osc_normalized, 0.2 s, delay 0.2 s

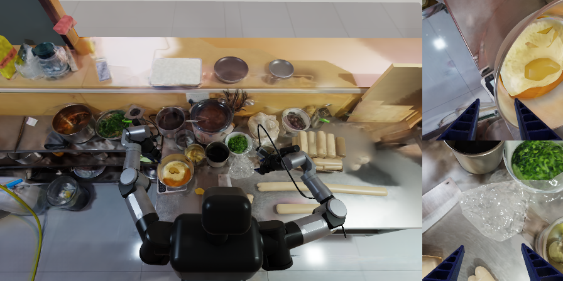R 430 -261 171, 31 47 -83, 81 -59 -4, 69. L 463 330 133, -9 -23 -97, -33 -91 25, 43. Camera -88 37 1372, 49 -2 -87, 0 -100 2

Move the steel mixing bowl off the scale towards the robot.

[0.000, 0.000, 0.000, 0.000, 0.000, 0.000, -0.34, -0.010, -0.037, -0.148, -0.001, 0.004, -0.002, 0.14]
